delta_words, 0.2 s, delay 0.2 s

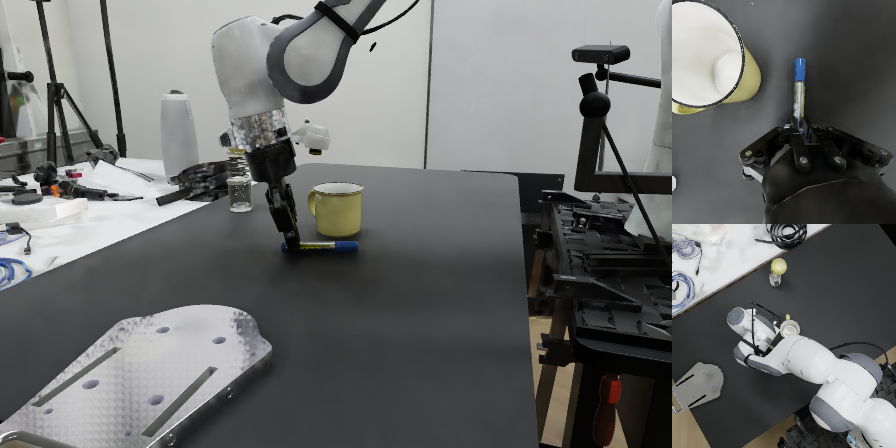R -72 262 758, 24 97 4, 3 3 -100, 17. Camera 283, 0 29 96, 100 0 0

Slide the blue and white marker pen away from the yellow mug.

R right 1 up 2 near 16 tipaway 0 close 12
